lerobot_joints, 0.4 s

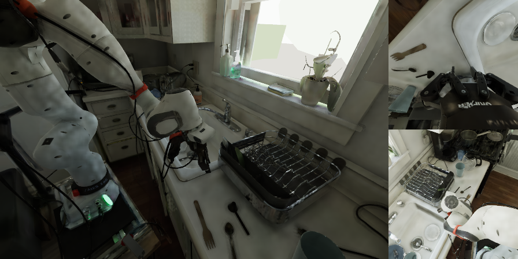R joints -35 -10 -6 -157 -17 167 22, 363 -301 64, 21 -26 -94, 72 69 -3, 47. Camera -3 -599 553, 58 60 -54, 72 -70 0
{"j1.pos": -34.8, "j2.pos": -9.6, "j3.pos": -6.0, "j4.pos": -157.1, "j5.pos": -16.7, "j6.pos": 166.5, "j7.pos": 21.7, "grip.pos": 55}

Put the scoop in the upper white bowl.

{"j1.pos": -45.2, "j2.pos": -5.1, "j3.pos": -4.6, "j4.pos": -152.9, "j5.pos": -29.2, "j6.pos": 168.9, "j7.pos": 40.9, "grip.pos": 56}
